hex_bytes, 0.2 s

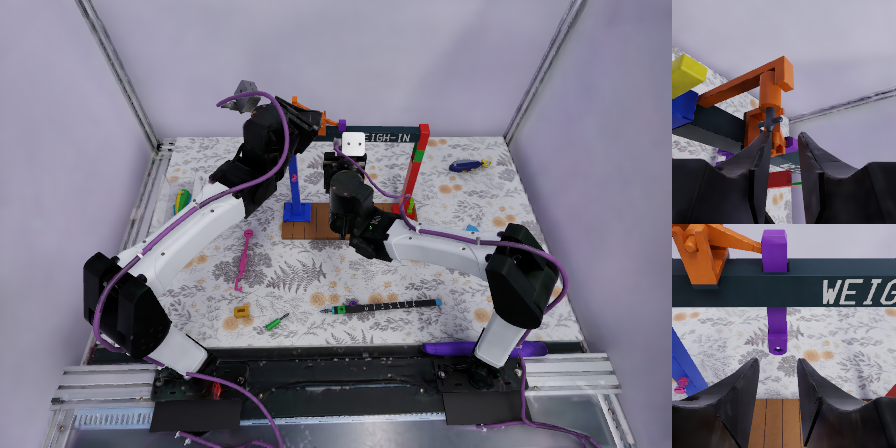R 30 612 590, 0 -1 100, 100 1 0, 31. L -38 520 622, 19 11 98, 54 -84 -1, 21. Camera 899, 2 82 57, 100 -2 0

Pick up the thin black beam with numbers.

800800800800800800A6A8208137A47F67F97FBC48
